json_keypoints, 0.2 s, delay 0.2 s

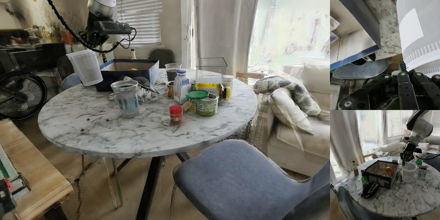R 485 59 226, -6 60 -80, -100 -3 5, 5. Camera 84 -662 289, 70 57 -44, 61 -79 -5
{"arm": {"points": [492.3, -13.4, 321.5, 497.8, 59.4, 225.5, 472.6, 58.6, 226.7]}}

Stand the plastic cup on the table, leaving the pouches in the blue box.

{"arm": {"points": [476.7, -27.5, 250.9, 476.6, 55.5, 163.7, 456.6, 55.2, 165.7]}}
